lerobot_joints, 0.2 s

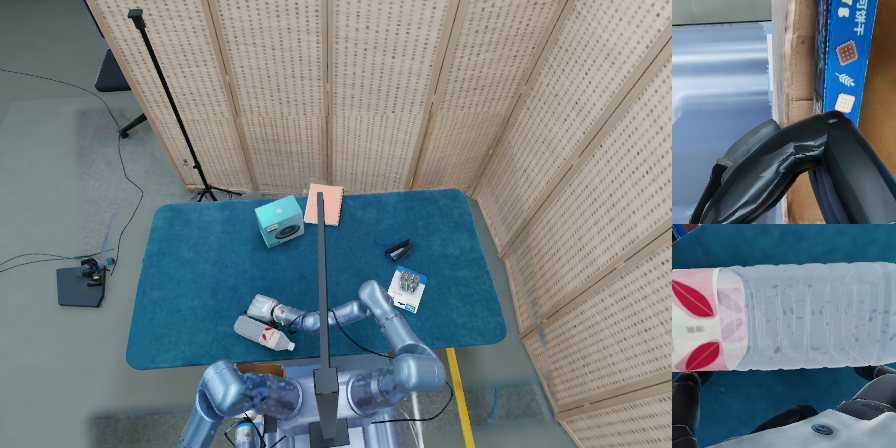R joints 87 -119 28 -70 -16 32 -77, 299 215 22, -9 5 -99, 46 89 0, 105, tips 10 68 137, 5 159 139, -8 82 87, -26 81 81, -40 82 67. L joints 40 -107 14 -75 107 88 60, 32 256 -34, 2 -12 -99, 100 2 2, 3, tips 11 104 96, 31 110 128, 33 87 88, 41 86 64, 54 83 52. Camera -186 -7 1378, 55 -4 -84, -5 -100 1
{"right_j1.pos": 87.1, "right_j2.pos": -118.8, "right_j3.pos": 28.3, "right_j4.pos": -69.6, "right_j5.pos": -15.8, "right_j6.pos": 32.2, "right_j7.pos": -77.0, "right_grip.pos": 100, "right_thumb_x.pos": 9.8, "right_thumb_y.pos": 68.4, "right_thumb_z.pos": 137.1, "right_index_x.pos": 5.1, "right_index_y.pos": 158.8, "right_index_z.pos": 139.5, "right_middle_x.pos": -8.4, "right_middle_y.pos": 82.4, "right_middle_z.pos": 87.0, "right_ring_x.pos": -25.9, "right_ring_y.pos": 81.1, "right_ring_z.pos": 81.4, "right_little_x.pos": -40.5, "right_little_y.pos": 82.2, "right_little_z.pos": 66.6, "left_j1.pos": 39.6, "left_j2.pos": -106.8, "left_j3.pos": 14.3, "left_j4.pos": -75.1, "left_j5.pos": 106.5, "left_j6.pos": 88.3, "left_j7.pos": 59.7, "left_grip.pos": 3, "left_thumb_x.pos": 10.7, "left_thumb_y.pos": 104.2, "left_thumb_z.pos": 96.5, "left_index_x.pos": 31.3, "left_index_y.pos": 109.6, "left_index_z.pos": 128.1, "left_middle_x.pos": 33.4, "left_middle_y.pos": 86.8, "left_middle_z.pos": 87.8, "left_ring_x.pos": 40.6, "left_ring_y.pos": 85.7, "left_ring_z.pos": 63.9, "left_little_x.pos": 54.0, "left_little_y.pos": 82.5, "left_little_z.pos": 51.6}

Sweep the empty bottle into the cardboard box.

{"right_j1.pos": 87.5, "right_j2.pos": -118.8, "right_j3.pos": 28.6, "right_j4.pos": -68.1, "right_j5.pos": -17.2, "right_j6.pos": 28.8, "right_j7.pos": -76.7, "right_grip.pos": 100, "right_thumb_x.pos": 9.8, "right_thumb_y.pos": 68.4, "right_thumb_z.pos": 137.1, "right_index_x.pos": 5.1, "right_index_y.pos": 158.9, "right_index_z.pos": 139.4, "right_middle_x.pos": -8.4, "right_middle_y.pos": 82.4, "right_middle_z.pos": 87.0, "right_ring_x.pos": -25.8, "right_ring_y.pos": 81.1, "right_ring_z.pos": 81.4, "right_little_x.pos": -40.5, "right_little_y.pos": 82.2, "right_little_z.pos": 66.6, "left_j1.pos": 39.6, "left_j2.pos": -106.8, "left_j3.pos": 14.3, "left_j4.pos": -75.1, "left_j5.pos": 106.5, "left_j6.pos": 88.3, "left_j7.pos": 59.7, "left_grip.pos": 0, "left_thumb_x.pos": 10.8, "left_thumb_y.pos": 104.1, "left_thumb_z.pos": 96.9, "left_index_x.pos": 31.2, "left_index_y.pos": 109.2, "left_index_z.pos": 127.9, "left_middle_x.pos": 33.4, "left_middle_y.pos": 86.8, "left_middle_z.pos": 87.8, "left_ring_x.pos": 40.6, "left_ring_y.pos": 85.7, "left_ring_z.pos": 63.9, "left_little_x.pos": 54.0, "left_little_y.pos": 82.5, "left_little_z.pos": 51.6}
